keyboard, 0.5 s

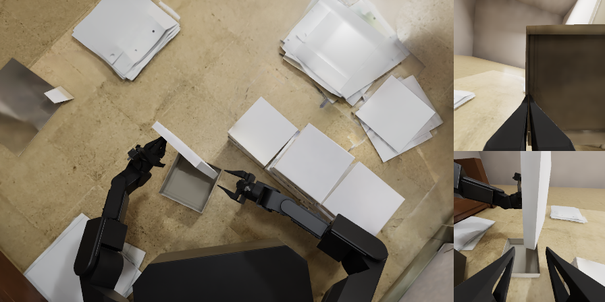R -10 1107 54, -88 27 40, 41 1 91, 51. L -208 1092 195, 62 -21 76, 71 -25 -65, 2. Camera 1416, 0 99 13, 100 0 0

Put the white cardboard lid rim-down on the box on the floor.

R> a11 f2 w5 j1 L> x1
